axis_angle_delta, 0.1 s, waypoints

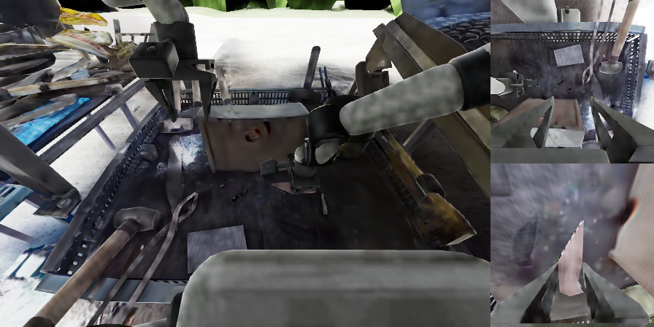R 372 -87 552, 10 -3 -99, 99 0 10, 39. L 353 167 802, -27 0 -96, 0 100 0, 60. Base. Camera 66 60 977, 68 1 -73, 1 -100 -1

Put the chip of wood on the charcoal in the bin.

right position: 1.2 -3.4 5.8; rotation: -0.35 -0.15 -0.93 1.9; gripper: 0.0
left position: 0.1 0.1 0.0; rotation: -0.10 -0.69 0.72 0.8; gripper: 6.0
base: 0.0 0.0 0.0
